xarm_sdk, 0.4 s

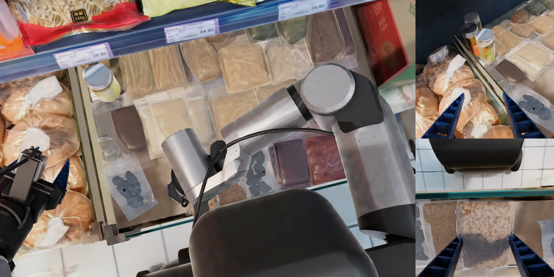R 211 26 52, -9 0 -100, 0 100 0, 64. L 329 297 208, 69 -37 -62, -57 -81 -15, 61. Camera 142 19 1099, 17 -4 -98, -24 -97 0
right.set_servo_cartesian([211.1, 26.2, 52.2, 180.0, -5.1, 179.9])
right.set_gripper_position(541)
left.set_servo_cartesian([329.3, 297.2, 208.3, -166.1, -50.1, -45.9])
left.set_gripper_position(509)

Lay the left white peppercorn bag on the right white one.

right.set_servo_cartesian([215.2, -35.5, 61.2, 179.7, -5.1, 180.6])
right.set_gripper_position(282)
left.set_servo_cartesian([307.3, 271.5, 194.2, -158.1, -34.0, -86.6])
left.set_gripper_position(501)
